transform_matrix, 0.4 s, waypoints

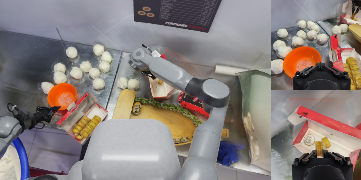R 617 -144 95, 24 -24 -94, -77 -64 -3, 16. L 409 345 146, 61 -46 -64, -60 -80 0, 0. Camera -22 -46 1253, 43 1 -90, 0 -100 -1
right matrix: 0.595 -0.768 0.238 0.617 -0.729 -0.640 -0.243 -0.144 0.339 -0.029 -0.940 0.095; gripper: 0.016
left matrix: 0.516 -0.601 0.610 0.409 -0.386 -0.799 -0.461 0.345 0.765 0.002 -0.644 0.146; gripper: 0.000

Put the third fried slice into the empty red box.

right matrix: 0.597 -0.769 0.229 0.618 -0.731 -0.639 -0.240 -0.144 0.331 -0.024 -0.943 0.070; gripper: 0.014
